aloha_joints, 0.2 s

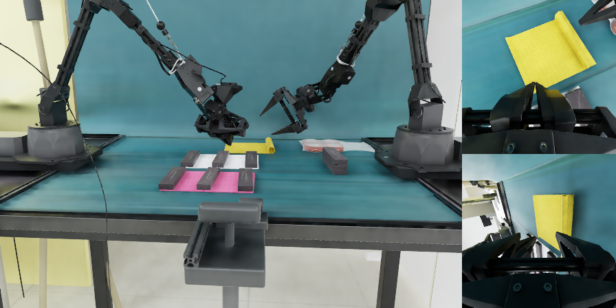R joints -52 14 39 -77 -40 136, 257 -97 79, 7 84 -53, -7 -53 -85, 66. L joints 6 25 21 69 41 -115, 175 23 35, 65 -27 -71, -38 -92 0, 0. Camera -936 -62 265, 97 7 -23, 7 -100 0
[0.103, 0.441, 0.363, 1.205, 0.718, -2.011, 0.00, -0.900, 0.251, 0.674, -1.344, -0.689, 2.369, 0.97]

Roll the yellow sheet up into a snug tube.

[0.102, 0.439, 0.360, 1.202, 0.717, -2.006, 0.00, -0.900, 0.244, 0.657, -1.357, -0.693, 2.379, 0.98]
